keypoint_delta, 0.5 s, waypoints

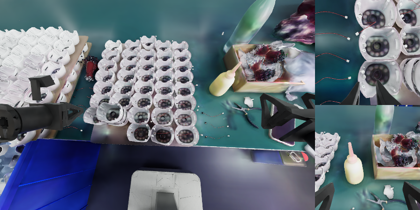R 291 234 115, 3 35 94, 100 -2 -3, 89. L -275 341 129, 22 85 48, 97 -19 -12, 21. Camera 424, -2 92 40, 100 2 0

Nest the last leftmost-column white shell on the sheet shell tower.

R498501499 L492509501505499498496500501
